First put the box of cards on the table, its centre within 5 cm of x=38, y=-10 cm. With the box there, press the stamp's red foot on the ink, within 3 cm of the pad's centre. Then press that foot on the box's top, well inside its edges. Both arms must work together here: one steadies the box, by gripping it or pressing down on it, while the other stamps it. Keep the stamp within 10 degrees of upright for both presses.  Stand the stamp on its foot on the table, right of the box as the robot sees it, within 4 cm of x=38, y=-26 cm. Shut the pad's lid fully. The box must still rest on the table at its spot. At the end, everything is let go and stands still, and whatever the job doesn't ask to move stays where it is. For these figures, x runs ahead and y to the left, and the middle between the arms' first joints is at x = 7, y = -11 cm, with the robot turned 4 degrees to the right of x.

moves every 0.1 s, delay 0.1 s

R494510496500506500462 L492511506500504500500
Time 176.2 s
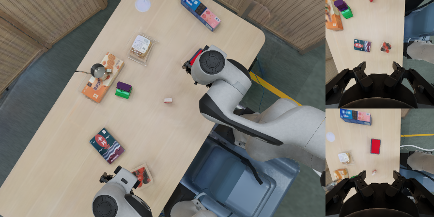C587 R537794289500600502582501442085e631709217 L464792189499600500580501440085e557709117

R489521493500511500462 L484522512500508500500
R484531489500516500463 L477534518500512500500
R486530489499513500477 L481533515499510498500
R485535489498514499492 L480539516498511497500
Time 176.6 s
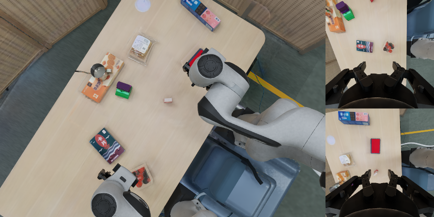C587 R534798287500600504575503434047e630708217 L460797192497600502576503435085e553707120

R483536490497516500500 L477540516498513498500
R480540489497519500500 L473540519498515499500
R485533492497515500500 L478531515498511499500
R485534492497515499500 L477532516498511499500
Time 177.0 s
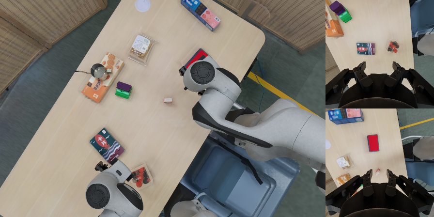C587 R529807284499600504564503423047e625706220 L454808197499600502567503426085e542703127

R484535492497517499500 L474533517498513499500
R481539490497519500500 L471537519498515499500
R485533492498515499500 L476530515498512499500
R485535491497515499500 L475533516497512499500
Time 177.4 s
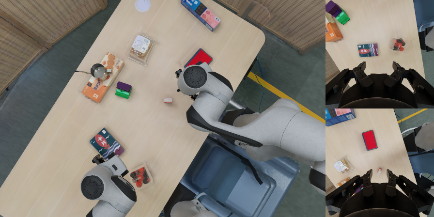C587 R525814281499600503553503415047e619704222 L449815202499600503560503420085e534701133

R485536491497517499500 L473535518497512499500
R482539490497519500500 L470538520498514500500
R486533492498515500500 L476532515498511499500
R486535491497515500500 L475535516498512499500
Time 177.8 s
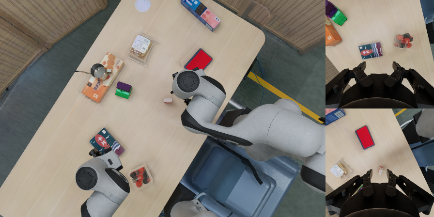C587 R520822279499600503540503408047e612702226 L443823206499600502551502414085e524701142

R485537490497517500500 L474536518498513499500
R483540489497519500500 L471539521499514500500
R487534490497515499500 L476532517499511499500
R486535489497515499500 L476535518499511499500
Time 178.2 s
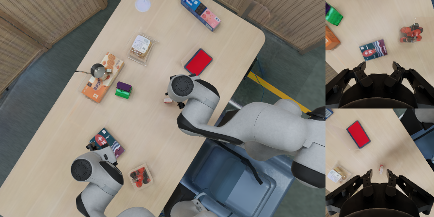C587 R516830276499600503526503404047e604701230 L436832211499600501540502408085e514703150

R484536490497517499500 L474536519499512499500
R481537490497518500500 L473537521500513499500
R483532492497514500500 L478533518500510499500
R487524495498509499500 L480531517500509498500
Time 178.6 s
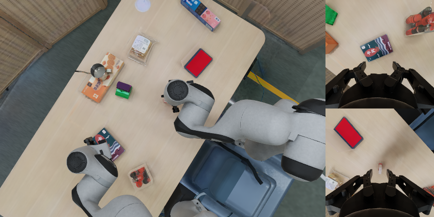C587 R513838273498600502511502401047e597701235 L430840215499600500530501405085e506707157

R492516499498505499500 L482528516500508498500
R494509502499503499500 L484524515501507498500
R496506503 L486522514501506499500
R497506502 L488519512501505499500
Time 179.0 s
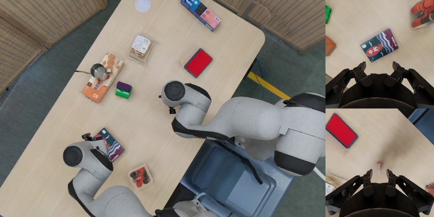C587 R511840273498600501508501400047e593701237 L426846218499600500523500403085e499711163

R498506501 L491517511501505499500
R498506501 L492515510501504499500
R498506501 L493514510501504499500
R498504501 L493514509501504499500
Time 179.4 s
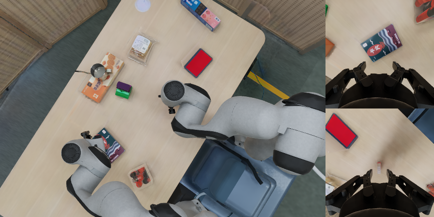C587 R511841273499600501507501400047e592701238 L424849220499600500520500402085e497713165

R499502501 L493515509501504499500
L494513507501503498500
L496511506
L497509505
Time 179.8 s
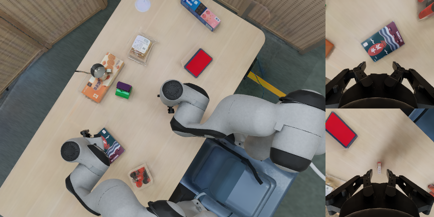C587 R511842273499600500507500400047e590702240 L422851221499600499517500402085e495714167

L498507504
L499506504
L499506503
L499506503
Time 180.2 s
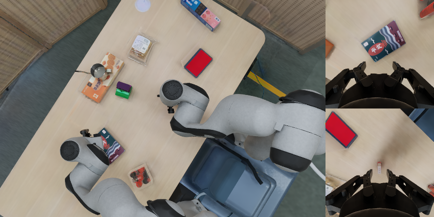C587 R511842273499600500507500400047e590702240 L422851222499600500517500401085e494714167

L499505501
L499503501
hold
hold
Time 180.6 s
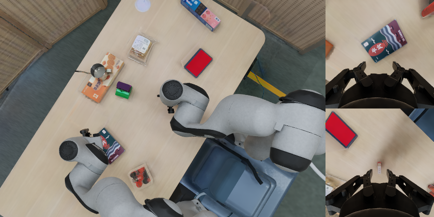C587 R511842273499600500507500400047e590702239 L422853222501600500516500401085e493715168

hold
L501498499
L501499499
L501499499
L501499499
L501499499
L501499499
R502500499 L501499499
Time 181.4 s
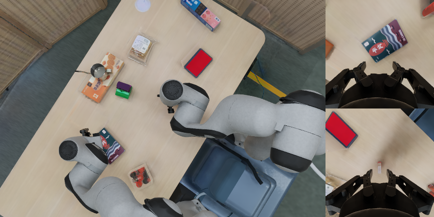C587 R510841273499600500507501400047e591702239 L422853222501600501516500401085e493715168

R502501499 L501499499
R502501499 L501499499
R502501499 L501499499
L501499499
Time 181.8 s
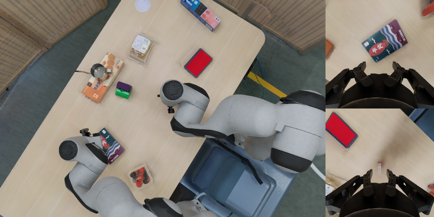C587 R511842273499600500507501400047e591702239 L422853222501600501516500401085e493715168

L501499499
L501499499
L501499499
L501499499
R497511499 L500514499
R495523499 L498529500
R494526499 L498532500
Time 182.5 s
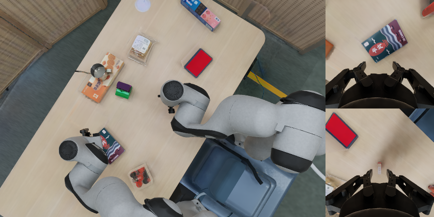C587 R511842273499600502507502400047e590702240 L422854222501600500516500401085e492716168

R493539499 L496537501
R493550499 L495537502
R493544500496501500500 L496529503
R493535500496501499500 L497521504
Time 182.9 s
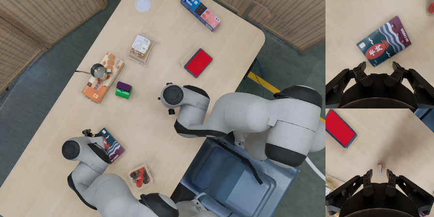C587 R511850272499600504508504400047e586703244 L423862221502600499517499401085e490719171

R493523502496501500500 L506513507
R491514504497501500500 L516507510
R490509505 L528505515
R491508505 L538504519
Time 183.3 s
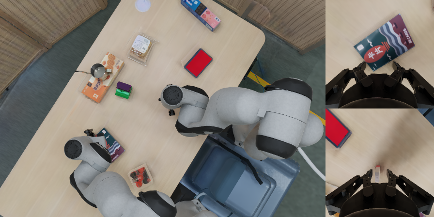C587 R511853272500600502508502400047e581704248 L427865223502600500515499401085e490720173

R493509504 L547502520
R495509502 L551499520
R498508501 L539497514
R499505499 L539496510
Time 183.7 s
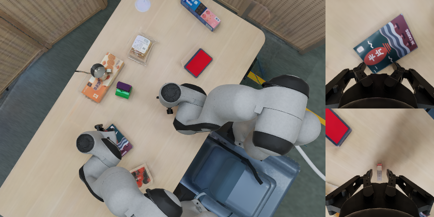C587 R509855273500600501507501400047e580705250 L438866228503600500515499401085e493719174

L540496509501499503500
R501498500 L533496506501498503500
R501496500 L539497506
R501496500 L543497506
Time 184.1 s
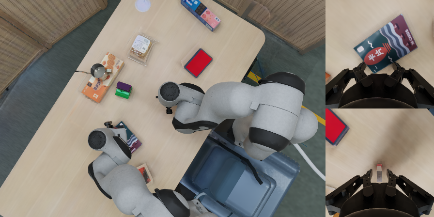C587 R509857273500600500507500400047e578706252 L449866231502600500515500401085e498716175

R501496500 L549497505
R502496500 L553497505
R502496500 L555496502
R502496500 L554496500
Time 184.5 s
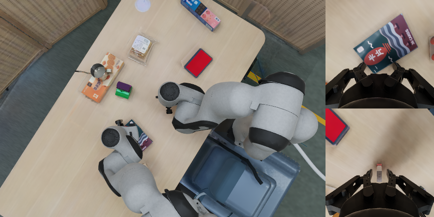C587 R509856273500600500508500400047e578706252 L463866232502600500516500401085e503714174

R502496500 L541495498
R502496500 L540495495
R502497500 L541496494
R503498499 L532496495
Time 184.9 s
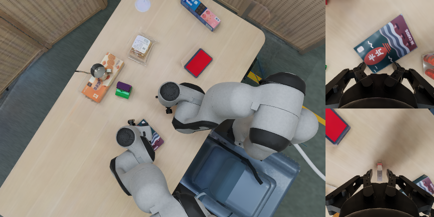C587 R509856273499600500508500400047e578705252 L474866232502600500516500401085e507712174

R504500498 L537497494
R504500498 L538497493
R503501498 L532498494
L521488496
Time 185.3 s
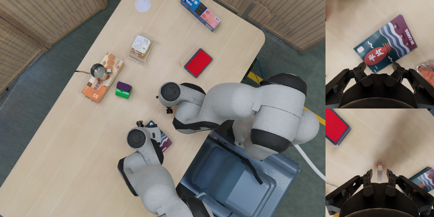C587 R510856273499600500508501400047e579705251 L483866230502600500516499401085e511710172

L510481497
L503476498
L501475498
L500477498
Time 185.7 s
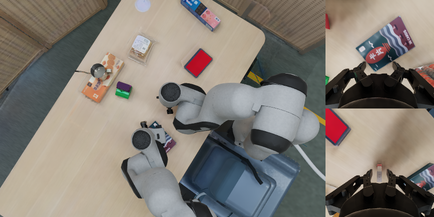C587 R510856273500600500508501400047e579705251 L485862230501600500516500401085e514708169

L500481497
L500484496
L500487496
L500488496
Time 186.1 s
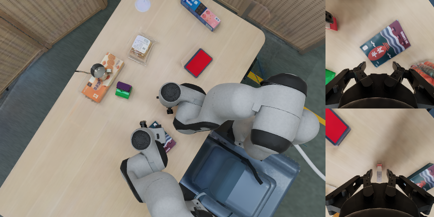C587 R510856273500600500508501400047e579705251 L485857230501600501516501401085e516706165

L500488496
L500490496
L500493496
L500495496
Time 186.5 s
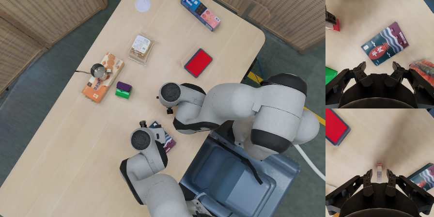C587 R510856273500600500508501400047e579705251 L484855230501600501516501401085e517706163

L500497496
L500497496
L500497496
L500497497
L500497498
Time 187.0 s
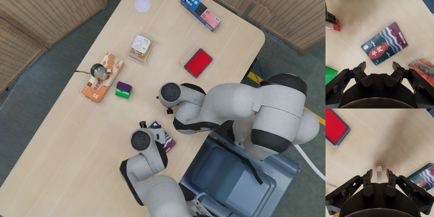C587 R510856273500600500508501400047e579705251 L484854230501600501516501401085e517705162

L500498499
hold
hold
hold
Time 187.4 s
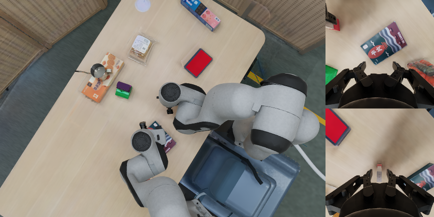C587 R510856273500600500508500400047e579705251 L484853229500600501516501401085e518705161

hold
hold
R499500500500501500460 L501502501502496493460
R499500500500501500460 L501503501505492487460
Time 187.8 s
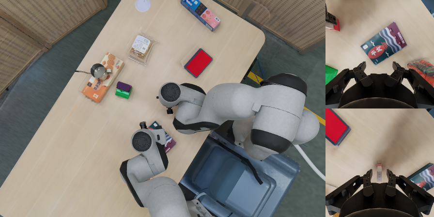C587 R510856273500600500508500400046e579705251 L485854229500600501518501402082e517705161

R500500500500500500460 L501503502508489482460
R500500500500500500469 L499503503509489480460
R500500500500500500484 L499503506510488479460
R500500499500500500486 L499503509510488479460
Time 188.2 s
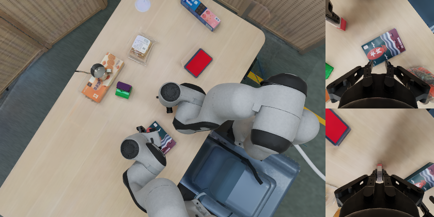C587 R510855273500600501507501400014e579705251 L486854227521597510533503406017e516705160

R500500499500500500486 L499504512511487479475
R500500500500500500486 L499506514511487479490
R504487505 L498508514510488480500
R508473510 L497510514509490482500
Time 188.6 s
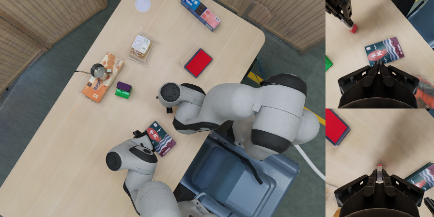C587 R510855273500600500506500400014e581704249 L487852227538590522547503412001e513705160

R510463513 L496511514508491484500
R518466523 L495511514509491485499
R526475532502498501490 L495511514509491485499
R534487539 L494510513509491486499
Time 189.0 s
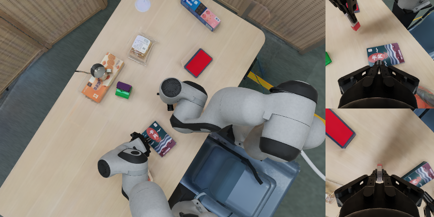C587 R512846277500600500506500400014e586703245 L488853228547583530554500416001e509707161

R540497543 L493513512507493490499
R542501543 L492515512506496494499
R540502541 L492517512505498497499
R538501540 L493518512504499499499
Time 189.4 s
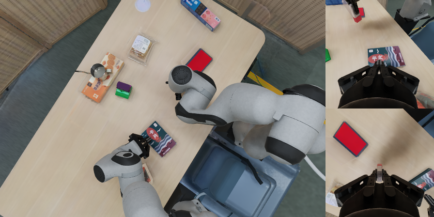C587 R522846289501600500506500400014e590702244 L488854228552578535558498419001e506708163

R537499539 L493519512504499499499
R537499539 L493520511504499500499
R538498540 L492517511504499500499
R538499540502498501490 L492515511504500500499
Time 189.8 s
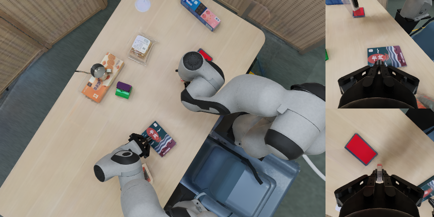C587 R531846300500600499505499400014e592702246 L489856228553577535558497419001e504709165

R538499540502498501490 L491513511503500501499
R534505538502497500490 L491511510503499501499
R529509534502497500490 L491511510503499501499
R523513530502497500490 L491511509503499501499
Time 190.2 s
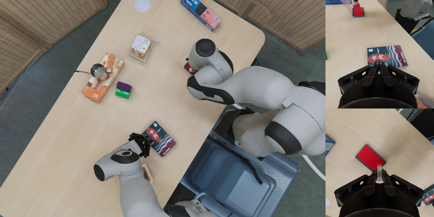C587 R541846310499600498504498400014e594702248 L488857229553577536559497419001e503710166

R517516527503496500490 L492511508
R513518523502496499490 L494509505
R510521517502496499490 L496506503
R507522512502496499490 L497505502
